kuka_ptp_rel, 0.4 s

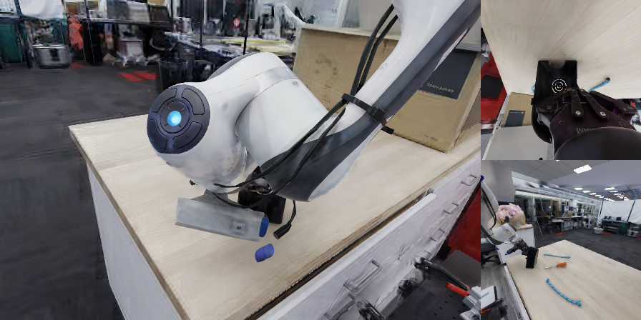R joints 19 22 26 -123 -62 111 135, 488 233 63, 42 -62 -67, 80 60 -6, 4. Camera 103 558 390, 69 -56 -47, -59 -80 9

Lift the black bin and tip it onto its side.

PTP_REL {A1 0.13, A2 0.04, A3 -0.16, A4 0.13, A5 0.10, A6 -0.05, A7 -0.43}
GRIP(0.5)
